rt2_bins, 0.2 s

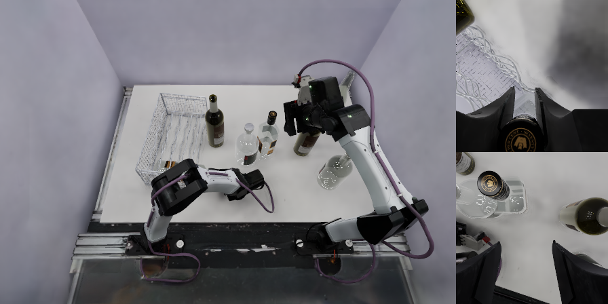R 324 -178 294, 64 25 -72, 34 -94 -2, 61. L 271 103 33, 69 34 -64, -70 10 -70, 26. Camera -158 46 961, 49 -1 -87, -1 -100 0

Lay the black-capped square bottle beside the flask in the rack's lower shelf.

0 136 146 128 127 128 130 66 129 138 128 124 130 128 255
